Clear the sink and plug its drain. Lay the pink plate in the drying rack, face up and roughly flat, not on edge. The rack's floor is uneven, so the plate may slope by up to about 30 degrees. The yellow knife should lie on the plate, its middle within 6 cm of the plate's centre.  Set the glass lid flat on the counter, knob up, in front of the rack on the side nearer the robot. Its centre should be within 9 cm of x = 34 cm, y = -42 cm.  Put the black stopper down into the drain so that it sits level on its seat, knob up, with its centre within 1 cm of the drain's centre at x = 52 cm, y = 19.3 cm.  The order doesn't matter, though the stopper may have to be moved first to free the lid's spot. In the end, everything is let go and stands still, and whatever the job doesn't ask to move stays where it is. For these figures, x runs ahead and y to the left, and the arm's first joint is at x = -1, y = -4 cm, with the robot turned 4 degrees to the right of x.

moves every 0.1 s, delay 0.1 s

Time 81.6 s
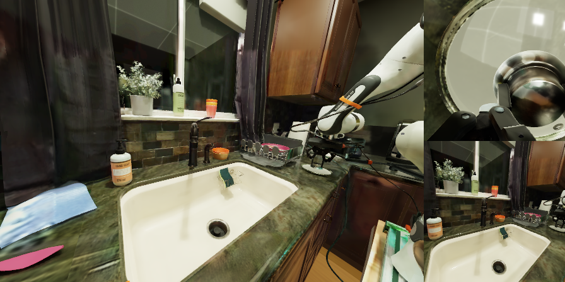C512 R664569435511599511427500568043e653434335

R500499500500500500524
R500499500500500500524
R500500499500500500516
R500500499500500500507
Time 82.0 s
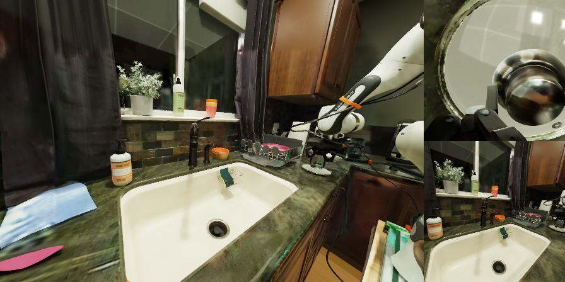C512 R664569435510599512427500568063e653434335

hold
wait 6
R499488497
R498477496
R497460494
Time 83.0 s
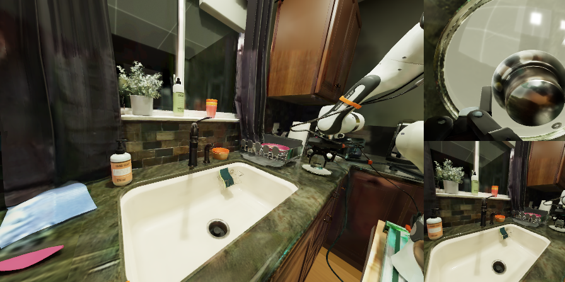C512 R663568436509599512427499568067e651433334

R497447491
R498444487498499497522
R498445486498499496522
R497462489498498497519
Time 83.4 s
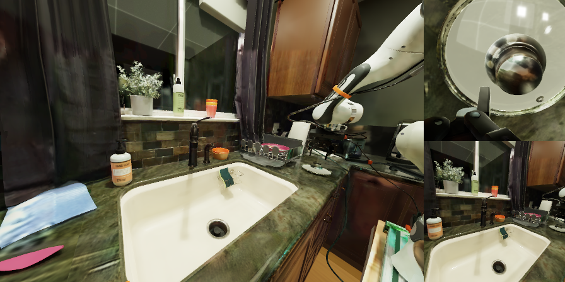C512 R662558435508599513428497569069e641431328

R496477492498498498510
R497490494
R498498495498498501500
R497501496498498502500
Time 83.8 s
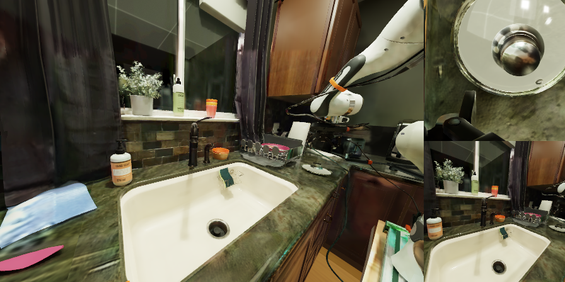C512 R662548434512598513428500569089e630430321

R497501497498499502500
R496500498
R497499500
R497499501
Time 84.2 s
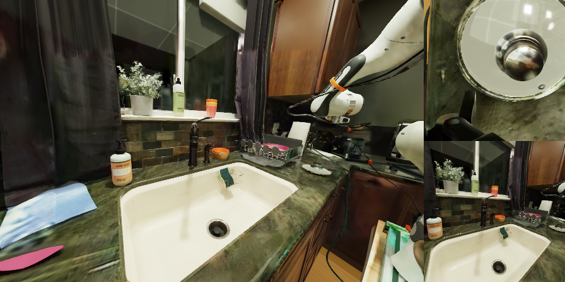C512 R662548432511599512427500569089e630430321

R499498502
R499498502
R500498502
R500499502
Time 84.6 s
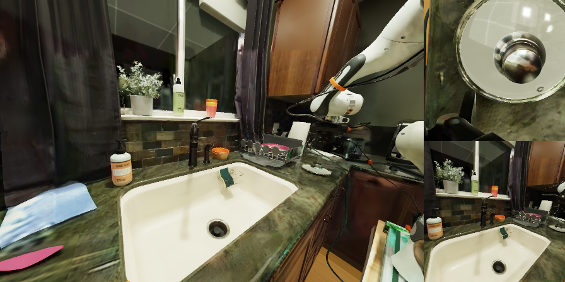C512 R661548432511599512427500568089e630430321

hold
hold
hold
hold
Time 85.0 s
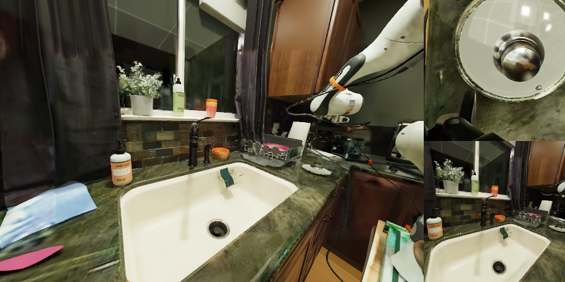C512 R661548433511599512427500568089e630430321

hold
hold
hold
hold
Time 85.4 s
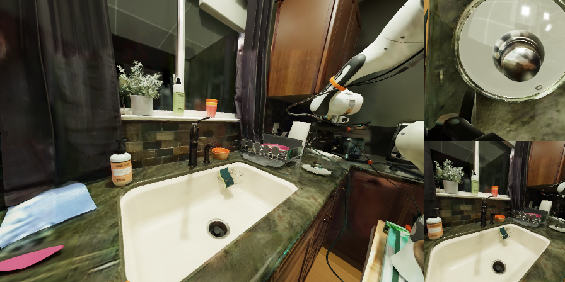C512 R661548433511599512427500568089e630430321

hold
hold
hold
hold
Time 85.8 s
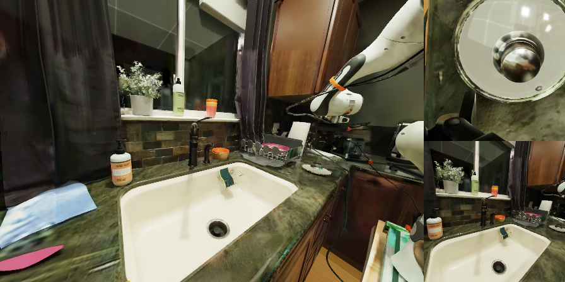C512 R661548433511599511427500568089e630430321

hold
hold
hold
hold
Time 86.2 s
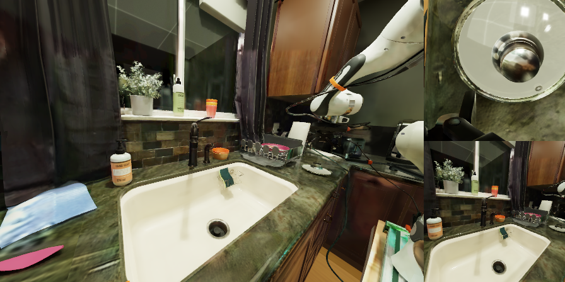C512 R661548433510599512427500568089e630430321

done
